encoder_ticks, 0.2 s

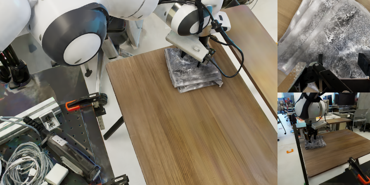R joints 17 69 3 -65 -4 133 -13, 708 244 27, 0 0 -100, -55 83 0, 65. Camera 337 -319 862, 15 50 -85, 96 -29 0
2236,2830,2087,1313,2001,3566,1900,65

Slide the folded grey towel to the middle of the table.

2238,2729,2088,1120,1996,3657,1917,65
